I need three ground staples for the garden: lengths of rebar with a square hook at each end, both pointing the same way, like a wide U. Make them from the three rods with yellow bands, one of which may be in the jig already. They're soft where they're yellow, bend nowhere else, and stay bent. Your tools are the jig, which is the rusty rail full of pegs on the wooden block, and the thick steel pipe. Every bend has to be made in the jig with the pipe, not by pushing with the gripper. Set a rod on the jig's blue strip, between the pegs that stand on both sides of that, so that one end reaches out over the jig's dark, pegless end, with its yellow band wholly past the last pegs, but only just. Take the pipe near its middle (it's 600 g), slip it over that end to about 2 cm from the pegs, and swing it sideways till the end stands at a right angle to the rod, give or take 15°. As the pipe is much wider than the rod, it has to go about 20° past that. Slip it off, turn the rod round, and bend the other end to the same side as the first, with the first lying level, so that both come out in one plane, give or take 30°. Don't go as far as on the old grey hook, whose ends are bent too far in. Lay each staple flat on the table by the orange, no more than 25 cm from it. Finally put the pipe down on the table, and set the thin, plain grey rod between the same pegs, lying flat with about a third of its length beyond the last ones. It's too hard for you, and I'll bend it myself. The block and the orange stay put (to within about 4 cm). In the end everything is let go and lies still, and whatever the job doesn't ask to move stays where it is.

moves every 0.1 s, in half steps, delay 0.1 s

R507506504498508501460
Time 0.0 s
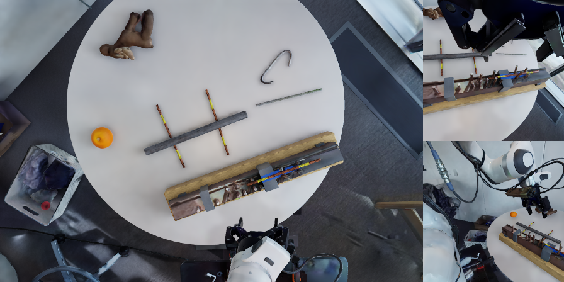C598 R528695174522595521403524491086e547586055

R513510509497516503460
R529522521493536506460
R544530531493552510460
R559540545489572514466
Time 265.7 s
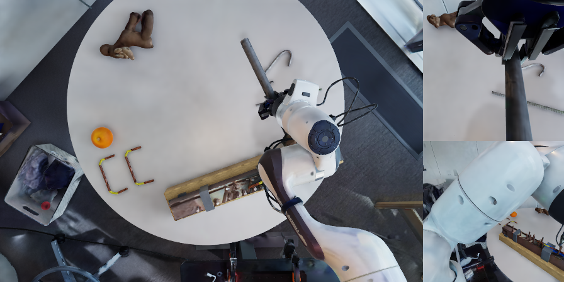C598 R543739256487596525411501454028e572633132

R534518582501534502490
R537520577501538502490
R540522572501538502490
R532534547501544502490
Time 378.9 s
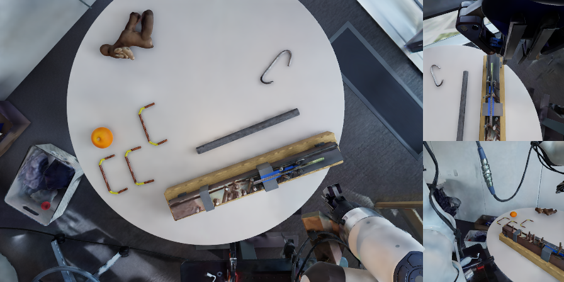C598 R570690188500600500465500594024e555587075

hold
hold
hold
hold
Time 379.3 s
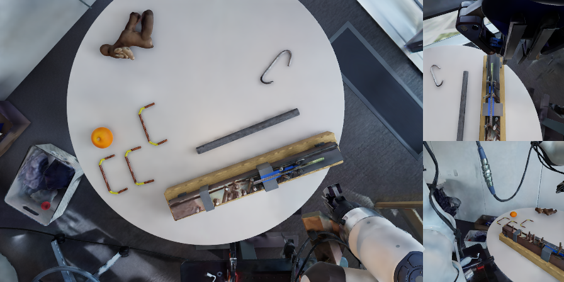C598 R570690188500600500465500594024e555587075

hold
hold
hold
hold
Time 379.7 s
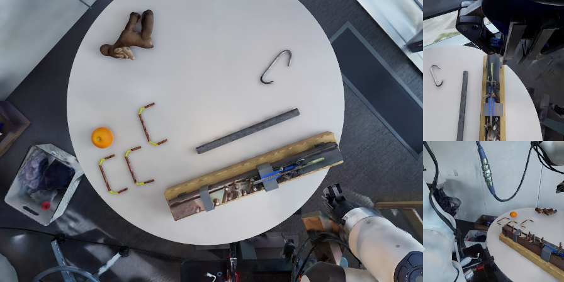C598 R570690188500600499465500594024e555587075

hold
hold
hold
hold
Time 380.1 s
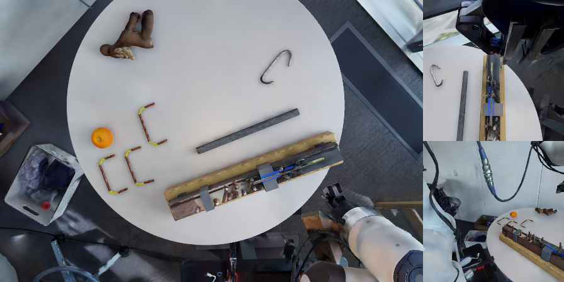C598 R570690188500600499465501594024e555587075

done
